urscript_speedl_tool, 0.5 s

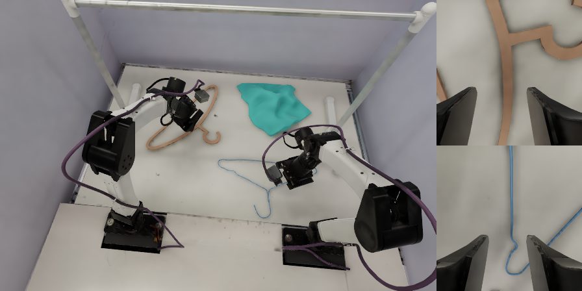R 289 796 286, -23 97 -11, -37 2 93, 40. L -108 793 516, 38 87 33, 65 0 -76, 52. Camera 856, 2 89 46, 100 -2 0

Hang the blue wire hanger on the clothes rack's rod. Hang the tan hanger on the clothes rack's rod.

speedl(in_tool([-0.011, -0.002, 0.041, 0.00, 0.00, 0.00]), a=5) # right
rq_move(138) # right
speedl(in_tool([-0.015, -0.001, 0.038, -0.01, -0.01, 0.00]), a=5) # left
rq_move(102) # left
